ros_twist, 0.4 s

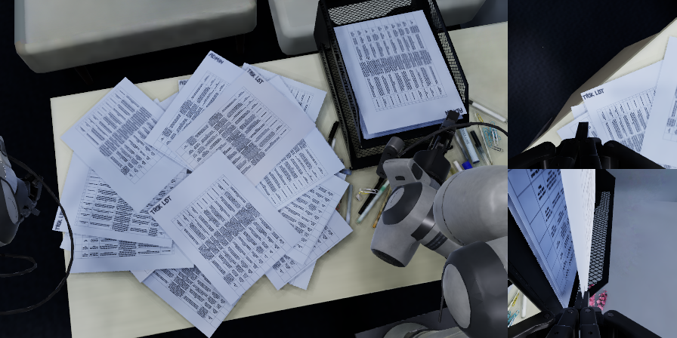R 448 -512 171, 72 -69 -13, 17 -1 99, 2. L 484 371 174, 0 0 -100, 70 -72 0, 0. Camera 145 4 1261, 27 -7 -96, -27 -96 0

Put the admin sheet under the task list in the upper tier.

right_twist: {linear: {x: -0.003, y: -0.007, z: 0.010}, angular: {x: 0.58, y: 0.36, z: -0.07}}
right_gripper: {position: 0.018}
left_twist: {linear: {x: 0.000, y: 0.000, z: 0.000}, angular: {x: 0.00, y: 0.00, z: 0.00}}
left_gripper: {position: 0.000}
